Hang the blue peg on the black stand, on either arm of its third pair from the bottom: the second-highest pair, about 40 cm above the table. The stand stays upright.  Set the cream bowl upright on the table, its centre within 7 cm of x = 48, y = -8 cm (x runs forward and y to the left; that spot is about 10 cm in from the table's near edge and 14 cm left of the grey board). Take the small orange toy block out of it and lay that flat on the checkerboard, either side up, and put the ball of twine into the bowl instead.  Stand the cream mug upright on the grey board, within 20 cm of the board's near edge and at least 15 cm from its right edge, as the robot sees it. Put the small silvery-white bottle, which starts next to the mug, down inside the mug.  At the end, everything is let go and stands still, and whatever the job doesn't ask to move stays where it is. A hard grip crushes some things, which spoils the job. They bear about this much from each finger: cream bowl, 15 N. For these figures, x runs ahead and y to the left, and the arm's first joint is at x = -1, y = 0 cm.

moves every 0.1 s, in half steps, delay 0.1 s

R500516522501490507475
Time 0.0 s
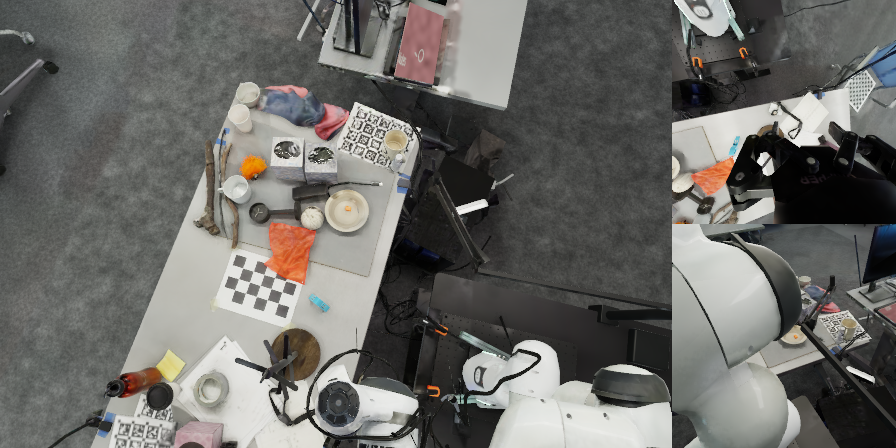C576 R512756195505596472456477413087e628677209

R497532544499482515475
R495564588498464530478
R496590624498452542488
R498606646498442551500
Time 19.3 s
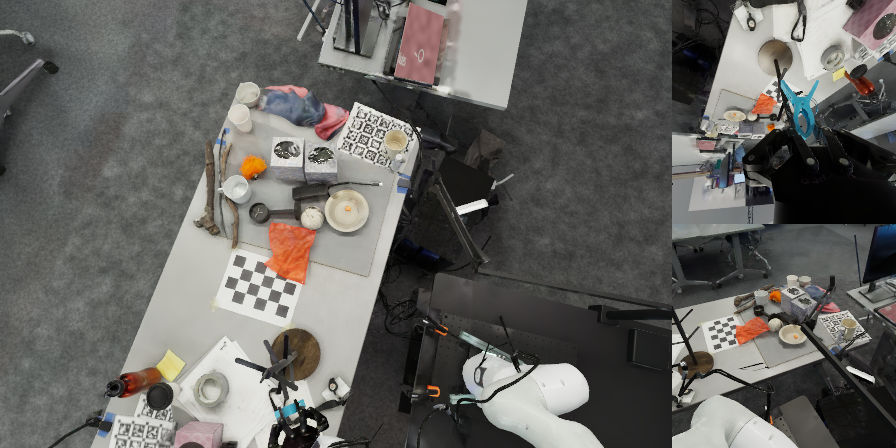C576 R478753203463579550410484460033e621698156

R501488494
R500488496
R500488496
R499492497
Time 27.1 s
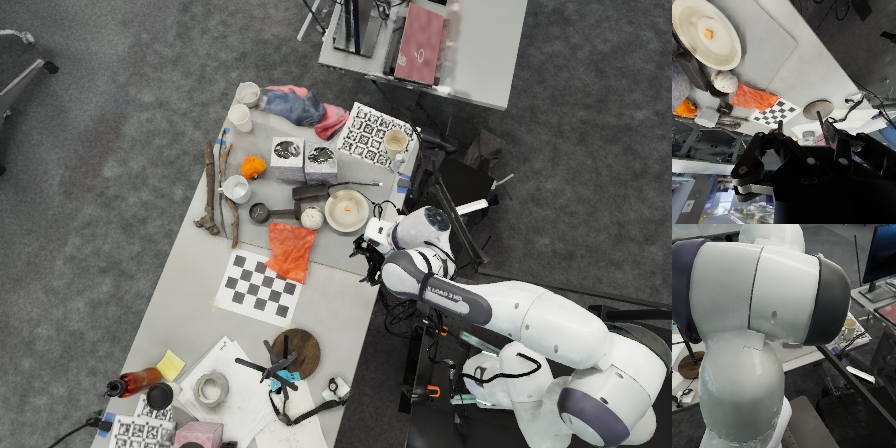C576 R518791292453586479539498408072e619680229

R465622669521500455500e215616492
R473640667519498451500e252640530
R472642661514500456500
R466632659511502463500
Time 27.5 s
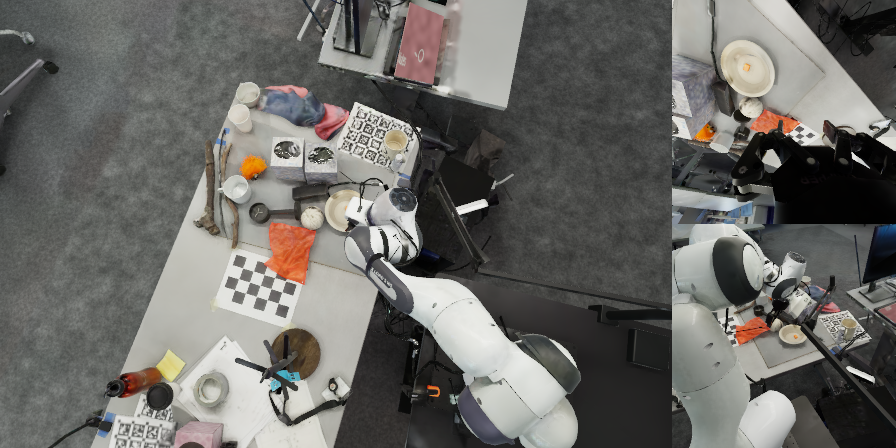C576 R516807315473596490538501408072e583691226

R463620657511502467500
R460606644508504472500
R460598632507506474500e434648601
R462574602505508482500e462618586
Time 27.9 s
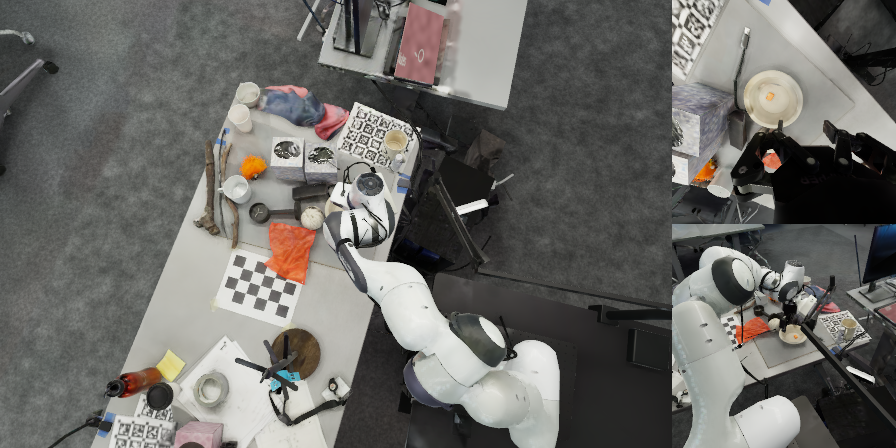C576 R516828338494600499539501408072e563714236

R467552580503506486500
R472520549499506493500
R473494526496506498500
R474482511496506503500
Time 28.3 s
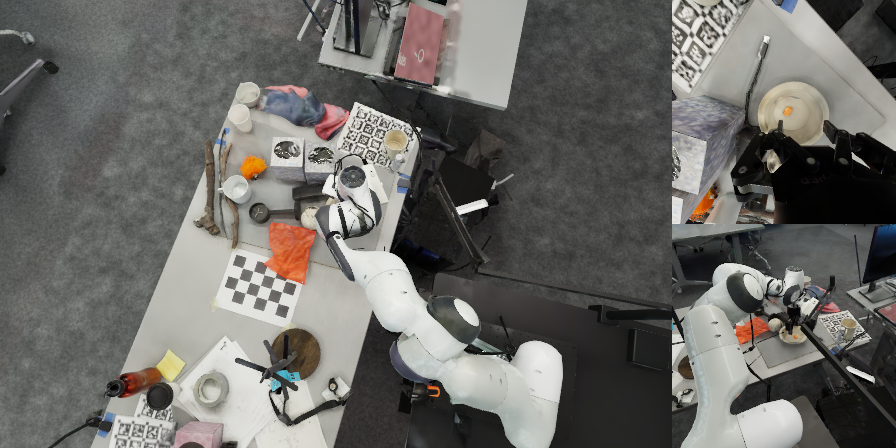C576 R515837347502600502539501408072e559726244

R476476503495506504500
R479478500495506504500
R482480500495508504500
R487482500496506503500
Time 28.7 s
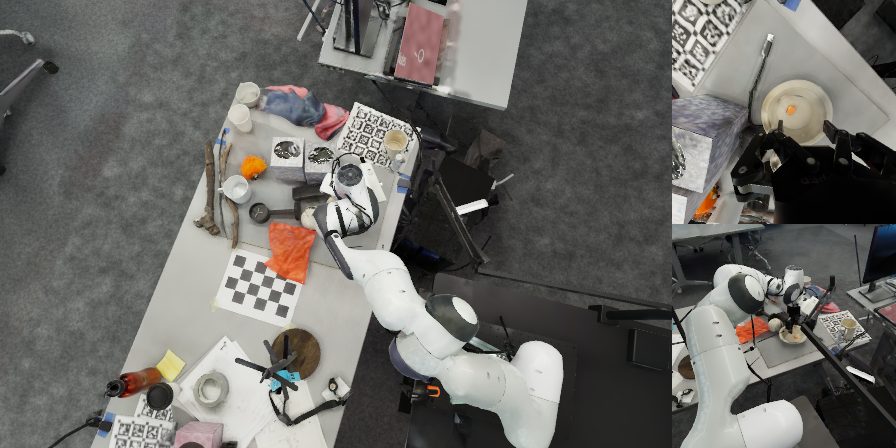C576 R513836348501600501539501408072e558727245

R491488500
R495494497
R497498496
R498498495
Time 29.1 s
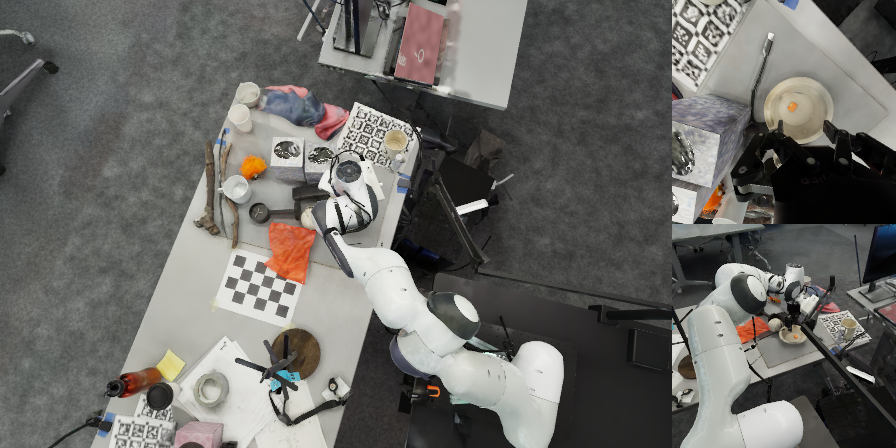C576 R512835349501600500536500407072e559727246

R500498496
R500498496
R502498496
R502496496
R502496496
R502498496
R502500496
